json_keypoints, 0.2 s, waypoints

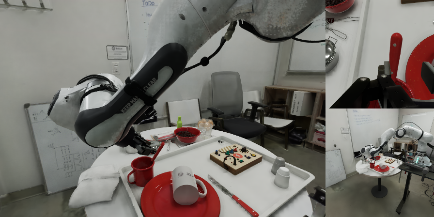R 611 278 159, 16 -76 -63, -98 -5 -19, 41. Camera 127 485 445, 85 -46 -26, -48 -87 -3
{"arm": {"points": [592.6, 369.7, 233.9, 641.0, 279.5, 164.2, 581.5, 276.7, 152.9]}}

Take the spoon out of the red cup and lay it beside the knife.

{"arm": {"points": [596.0, 374.1, 220.0, 648.3, 286.9, 149.5, 589.3, 281.6, 138.1]}}
